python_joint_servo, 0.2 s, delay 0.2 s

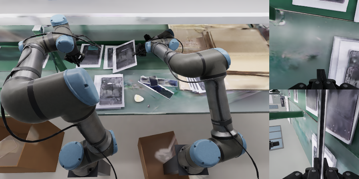R joints -74 -144 -62 -78 159 -9, 715 13 121, -31 88 -37, 4 -37 -93, 8. L joints -69 -99 -97 -75 91 11, 548 374 207, 0 0 -100, 16 -99 0, 0. Camera -115 15 941, 53 0 -85, -2 -100 -1
right.servo_j([-1.297, -2.518, -1.076, -1.355, 2.772, -0.159])
right.gripper.move(0.008)
left.servo_j([-1.212, -1.719, -1.696, -1.317, 1.593, 0.198])
left.gripper.move(0.000)

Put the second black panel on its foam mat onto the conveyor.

right.servo_j([-1.431, -2.684, -0.768, -1.760, 2.745, -0.432])
right.gripper.move(0.000)
